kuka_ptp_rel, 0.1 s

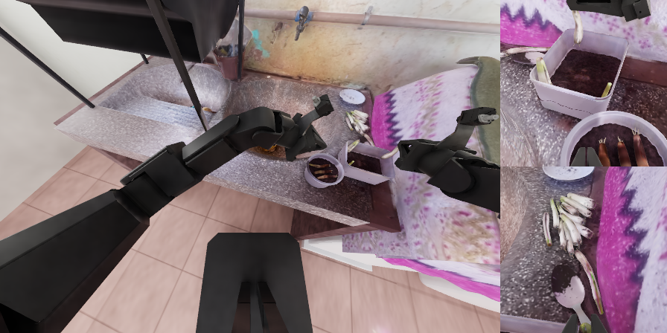R joints -67 83 99 -141 -109 -68 -21, 451 -382 109, 86 -20 -46, -22 -98 2, 7. L joints 41 -11 -56 102 53 -24 -47, 441 -158 115, -2 -93 -38, -100 2 0, 1. Torso joints 60. Base. Camera 217 26 398, 50 0 -87, 0 -100 0

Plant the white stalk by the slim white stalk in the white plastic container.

R: PTP_REL {A1 0.83, A2 -0.24, A3 0.12, A4 0.27, A5 0.01, A6 0.07, A7 -3.05}
R: GRIP(6.6)
L: GRIP(1.0)
